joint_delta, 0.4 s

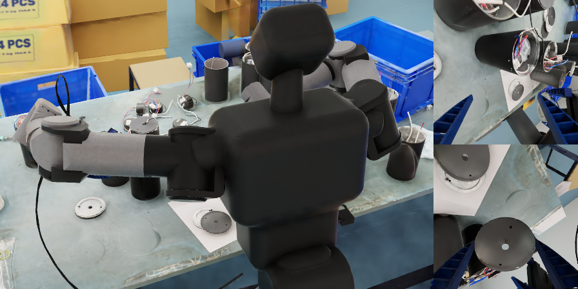R joints -86 -44 84 -125 126 -41 -19, 273 130 176, 9 64 -76, -70 59 41, 93. L joints -55 88 -66 -70 -34 -72 -75, 389 330 186, 11 -68 -73, 5 -73 68, 101. Camera -860 464 1163, 76 -27 -60, -33 -94 0

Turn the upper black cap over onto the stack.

R566466455494629596483489 L518524514470623453413501
